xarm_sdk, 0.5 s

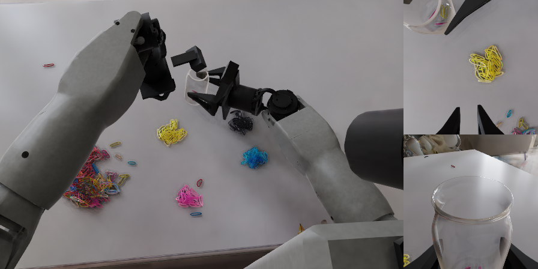R 599 77 57, 42 89 -18, 91 -42 0, 54. L 538 163 131, -1 -17 -99, -97 -22 5, 16. Camera 98 165 938, 39 -10 -92, -7 -99 7
right.set_servo_cartesian([598.6, 76.9, 57.0, 179.9, -79.4, 65.0])
right.set_gripper_position(509)
left.set_servo_cartesian([538.3, 162.8, 131.2, 177.0, -9.3, -77.0])
left.set_gripper_position(151)

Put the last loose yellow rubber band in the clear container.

right.set_servo_cartesian([598.8, 76.7, 57.0, 179.9, -79.4, 64.9])
right.set_gripper_position(470)
left.set_servo_cartesian([518.7, 204.8, 109.1, 179.1, -5.8, -75.6])
left.set_gripper_position(160)
